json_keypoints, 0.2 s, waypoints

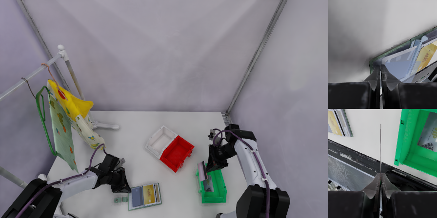R 228 -267 176, 4 49 -87, 4 -87 -49, 0. L 182 118 17, 11 -53 -84, 16 -82 54, 0. Camera -59 -36 893, 68 -3 -73, -1 -100 3
{"right": {"points": [223.2, -325.4, 280.7, 227.7, -257.7, 181.2, 228.5, -275.4, 171.3]}, "left": {"points": [168.9, 182.0, 117.6, 183.3, 109.8, 22.3, 180.1, 126.3, 11.4]}}

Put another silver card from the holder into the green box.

{"right": {"points": [225.7, -353.4, 265.6, 223.6, -287.3, 165.0, 224.0, -304.8, 155.4]}, "left": {"points": [164.5, 183.2, 113.5, 176.5, 113.2, 16.2, 173.3, 130.0, 5.8]}}
